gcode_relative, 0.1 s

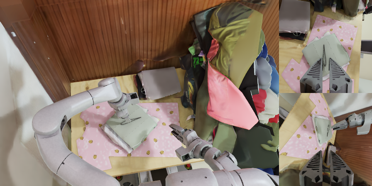R 348 -84 184, 74 34 -58, 53 24 82, 33. L 472 130 131, 2 -18 -98, -99 -15 1, 27. Camera -90 151 1303, 52 -8 -85, -16 -99 -1

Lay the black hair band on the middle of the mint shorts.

T2 G91 G1 X-6.6 Y17.5 Z13.1 A-0.9 B0.0 C-0.2 S28.8
